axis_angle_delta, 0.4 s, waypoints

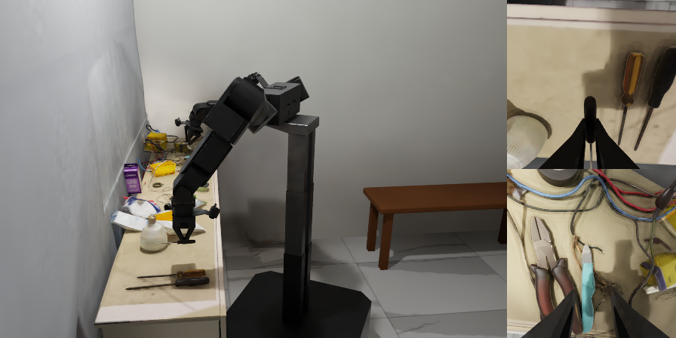R 666 -240 99, 36 9 -93, 71 -67 21, 36. L 159 652 94, 4 -2 -100, -52 86 -4, 10. Base. Camera -533 1742 787, 37 -86 -34, -92 -39 0

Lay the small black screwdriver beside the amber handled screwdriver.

right position: 0.3 -0.3 -1.8; rotation: -0.95 -0.02 -0.32 0.9; gripper: 3.6
left position: -0.5 0.8 -6.6; rotation: 0.29 0.52 -0.81 1.9; gripper: 0.0
base: 0.0 0.0 0.0
